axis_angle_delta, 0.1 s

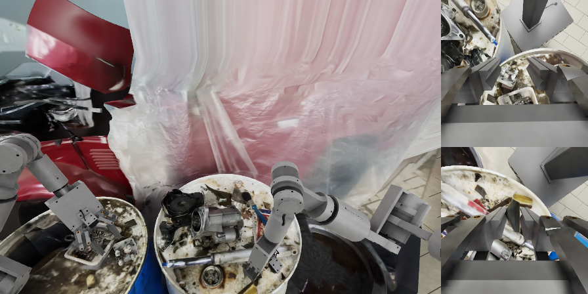R 405 -98 109, 7 9 -99, -73 68 1, 23. L 448 345 189, -13 -33 -93, -82 57 -9, 44. Base. Camera 102 2 786, 82 1 -58, 1 -100 -1

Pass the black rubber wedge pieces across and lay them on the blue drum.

right position: 0.2 0.1 0.5; rotation: 0.15 -0.09 0.98 2.8; gripper: 0.0
left position: 0.0 0.0 0.0; gripper: 4.3
base: 0.0 0.0 0.0
